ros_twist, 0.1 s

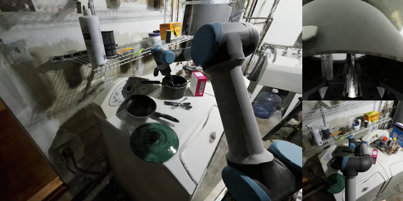R 687 -184 69, -26 -36 -89, 70 -71 8, 8. Camera 84 481 537, 65 -50 -57, -61 -79 1

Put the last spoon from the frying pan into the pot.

twist: {linear: {x: 0.006, y: -0.002, z: -0.007}, angular: {x: 0.00, y: 0.00, z: 0.00}}
gripper: {position: 0.003}
